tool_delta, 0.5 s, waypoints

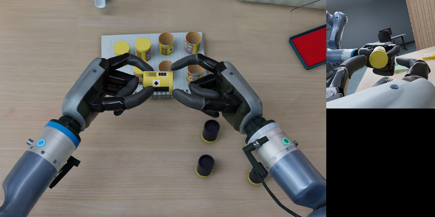R 27 677 347, -98 -21 5, -1 29 96, 48, tips 16 47 143, 13 130 146, 1 82 87, -17 76 79, -36 79 73. L -12 672 345, 93 -35 12, -2 29 96, 30, tips 12 54 145, 15 120 143, 21 79 98, 37 78 84, 54 84 80. Camera 879, 1 91 41, 100 -1 0

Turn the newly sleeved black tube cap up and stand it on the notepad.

R496498515500500501478t499509501i499491499 L500500500500500500495t500499500i500501500r500500500
